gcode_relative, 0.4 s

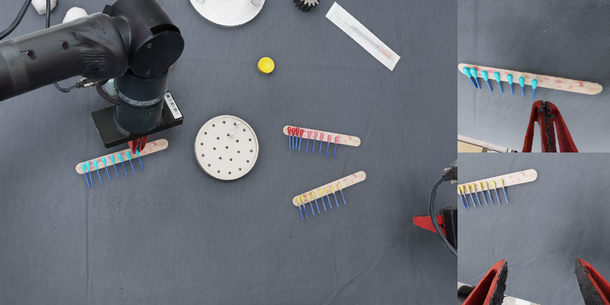R 256 -262 126, 7 19 -98, 15 -97 -18, 50. L 375 157 40, -38 0 -92, 32 -94 -13, 4. Camera 300 191 719, 9 -24 -97, -3 -97 24

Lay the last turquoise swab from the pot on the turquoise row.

T1 G91 G1 X0.0 Y0.0 Z0.0 A0.0 B0.0 C0.0 S50.4
T2 G91 G1 X-0.4 Y0.3 Z-4.6 A-0.1 B0.0 C0.0 S0.0
